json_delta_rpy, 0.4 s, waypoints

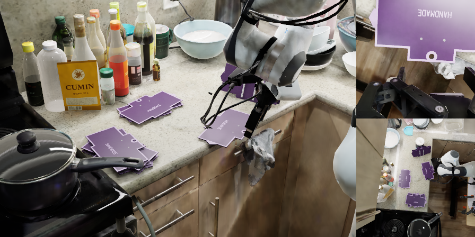R 503 -218 24, 25 9 -96, 40 -91 2, 88. Camera -243 638 764, 66 -52 -54, -62 -78 0

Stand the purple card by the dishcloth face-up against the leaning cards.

{"arm": {"position": {"x": -15.4, "y": -1.6, "z": 4.6}, "rotation": {"roll": -0.7, "pitch": -17.3, "yaw": 5.2}, "grip": 0.73}}
